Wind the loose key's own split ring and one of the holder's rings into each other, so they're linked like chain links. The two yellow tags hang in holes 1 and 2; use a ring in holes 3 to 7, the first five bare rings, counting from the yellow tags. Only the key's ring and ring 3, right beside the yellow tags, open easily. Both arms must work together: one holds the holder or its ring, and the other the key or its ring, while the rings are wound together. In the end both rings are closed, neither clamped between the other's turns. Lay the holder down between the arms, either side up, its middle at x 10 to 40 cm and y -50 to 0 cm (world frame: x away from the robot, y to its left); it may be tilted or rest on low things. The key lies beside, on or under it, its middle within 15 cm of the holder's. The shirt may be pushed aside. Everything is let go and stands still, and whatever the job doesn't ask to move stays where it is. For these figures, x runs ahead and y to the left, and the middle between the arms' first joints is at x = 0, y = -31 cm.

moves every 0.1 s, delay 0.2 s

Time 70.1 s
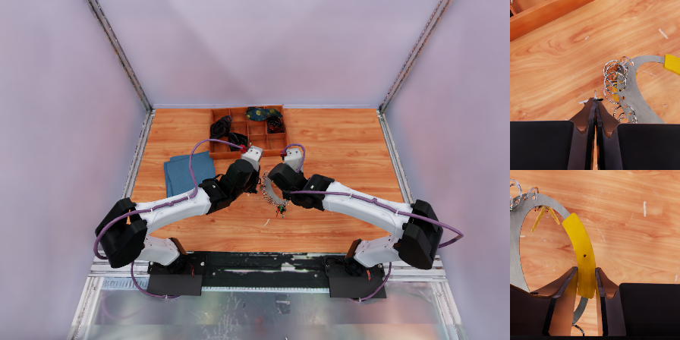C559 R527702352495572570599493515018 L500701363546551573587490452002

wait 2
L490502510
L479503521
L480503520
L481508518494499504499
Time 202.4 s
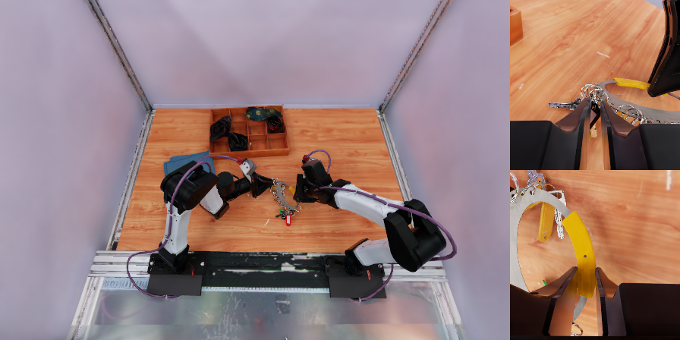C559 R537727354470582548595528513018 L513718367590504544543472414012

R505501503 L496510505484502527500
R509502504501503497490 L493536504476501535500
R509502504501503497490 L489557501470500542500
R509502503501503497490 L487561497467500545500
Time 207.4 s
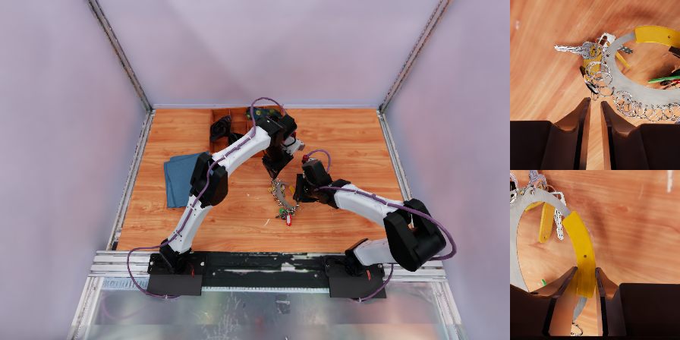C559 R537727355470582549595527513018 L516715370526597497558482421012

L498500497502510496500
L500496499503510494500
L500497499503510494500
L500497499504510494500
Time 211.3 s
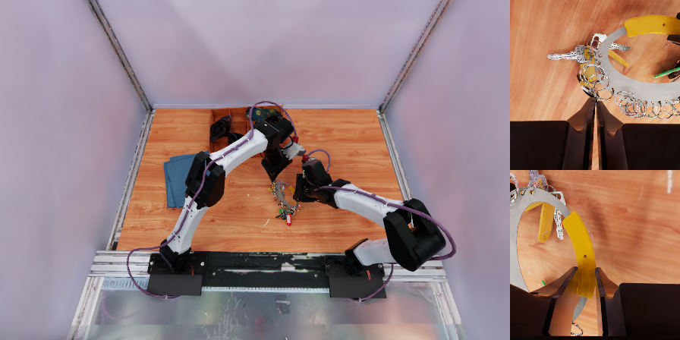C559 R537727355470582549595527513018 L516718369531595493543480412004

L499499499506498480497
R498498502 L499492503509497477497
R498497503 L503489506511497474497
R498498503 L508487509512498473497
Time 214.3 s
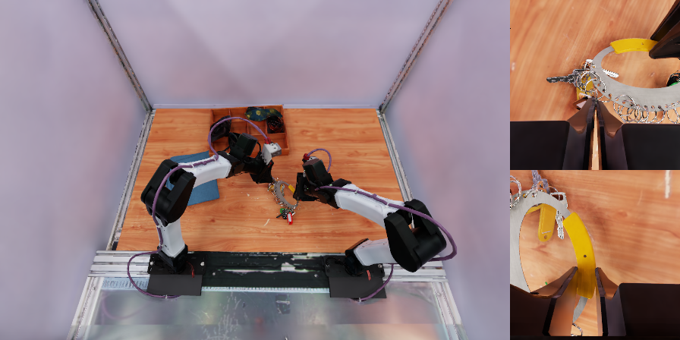C559 R537726356469581550595528513018 L514718368578561512535472411004

R501502498 L501498501
L501499502
L501500502
L501500502
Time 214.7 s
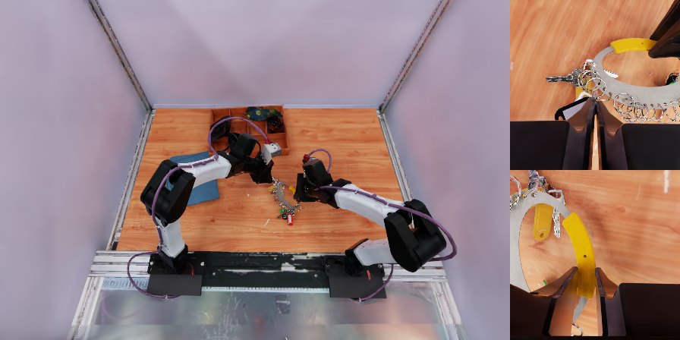C559 R538727355470582549595528512018 L514717368578561512535472411004

L500500502503499495497
L500500501504499491497
L499500501506498487497
R500500502 L499499503505497485497
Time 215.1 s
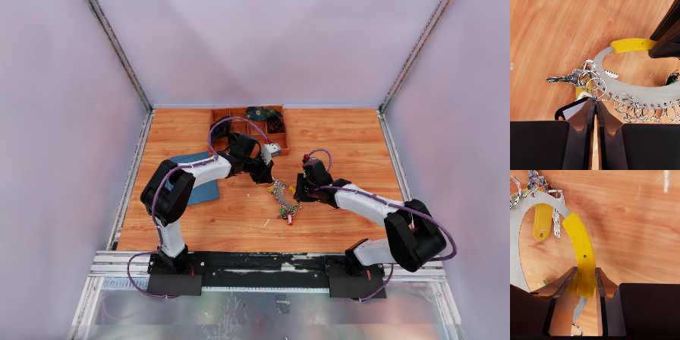C559 R538727355470582549595528512018 L514717368579560512535472410004

R500499504 L499499504505497484497
R499499504 L500498505505497484497
R499499504 L500498505505497484497
R499498504 L499497505505496484497
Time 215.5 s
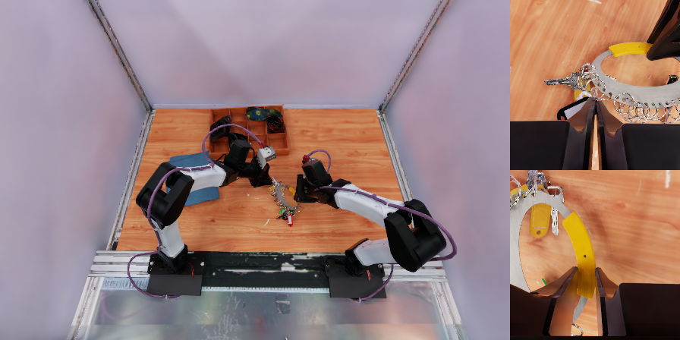C559 R538727354470583548595527512018 L513718367586549516532473409004

R499498504 L498499506505496484497
R499498504 L499499505504496484497
R499498503 L499501505504497484497
L500503505504497483497
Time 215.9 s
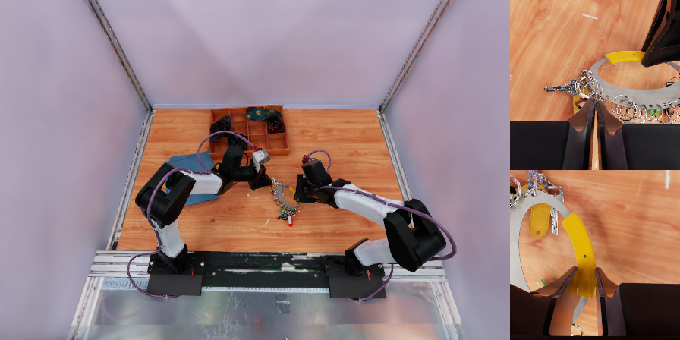C559 R537727354470582548595527512018 L513717366591536520530474408004

L500505504504497483497
L500504503504497483497
L499504503504497484497
L499504502504497484497
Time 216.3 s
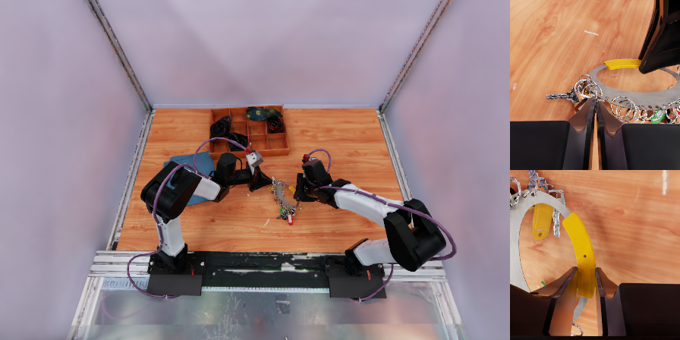C559 R538727355471582550596527512018 L513717367595521524529475408004

R498500498 L498503502503498488497
R498500498 L498503502501498492497
R497499498 L498502502500498496497
R497500498 L498502502499498497497
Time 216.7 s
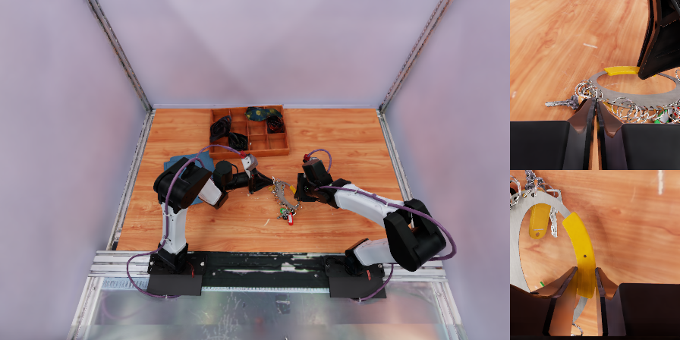C559 R538727356472582550596526511018 L513718367596508525527476407004

R498500498 L498503502499498498497
R498500498 L499504502
R498500498 L499504502
R498500498 L499504502
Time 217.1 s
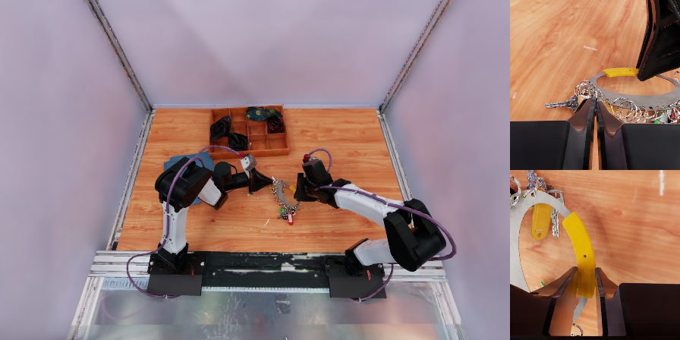C559 R538727356471582550596527512018 L513717367596506526527475407004

R498500498 L499503502
R498500498 L499504502
R498500498 L499504501
R498500498 L499504502
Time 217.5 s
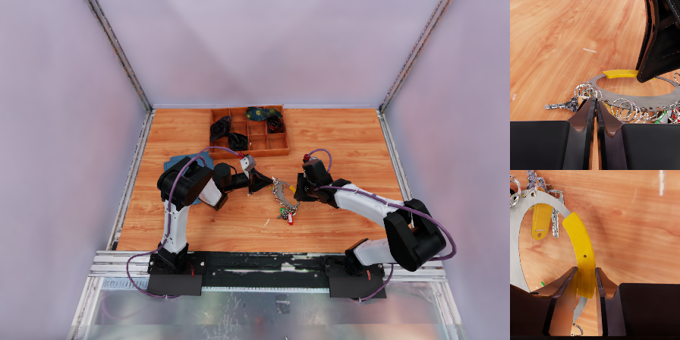C559 R538727356471582550596527511018 L513717367596504526526475407004

R498500498 L499504501
R498500498499499503490 L498503502
R498500498498500505490 L498502503
R497500497498500506490 L498502503
R497500497497500507490 L498502503
R496500497497500508490 L498503503
R496500497497501509490 L498503504
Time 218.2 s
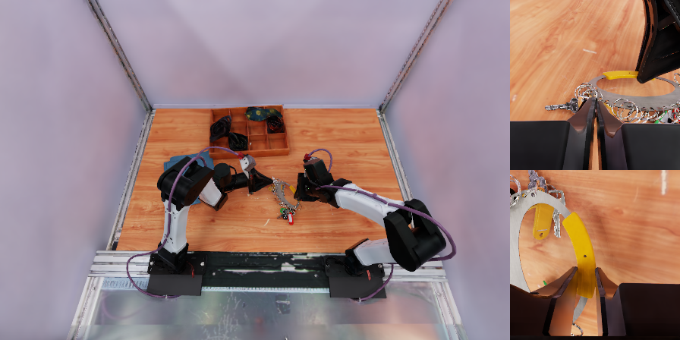C559 R538727356469582549595529511018 L513717367596503526526475407004

R496500497498501509490 L498503504
R496500498498501509490 L498504504
R496499499499501508490 L498504503
R496498500500501506490 L499503503
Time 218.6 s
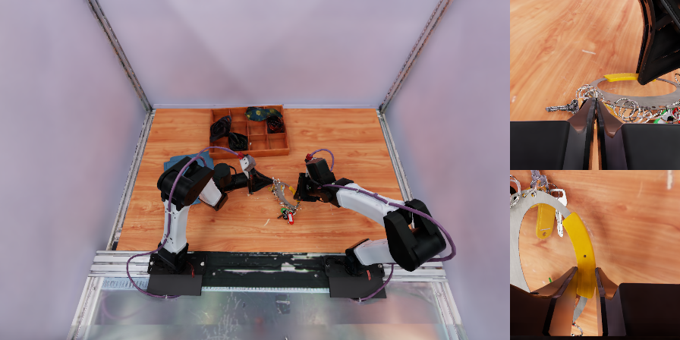C559 R538727355465582546593535510018 L513717367597503526525475406004

R497498501501501505490 L499503503
R497497502502501504490 L499503504
R497497503502501504490 L499502503
R500498503502501502490 L500498503
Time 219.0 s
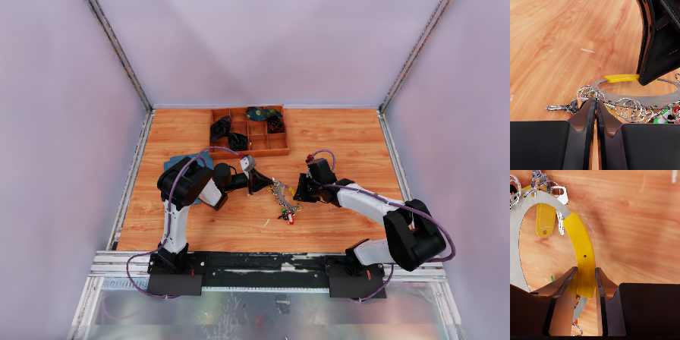C559 R537727354462581544592538509018 L513718367597504525525474407004

R500497503 L500497503
R500497503 L500497503
R500497503 L500497503
R500497503 L500497503
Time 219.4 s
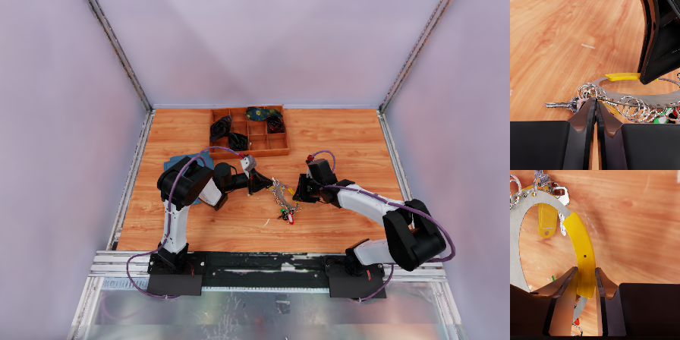C559 R537728354461581544591540509018 L513718367597506525526473407004

R500497502 L500497502
R500497502 L500498502
R500498501
hold
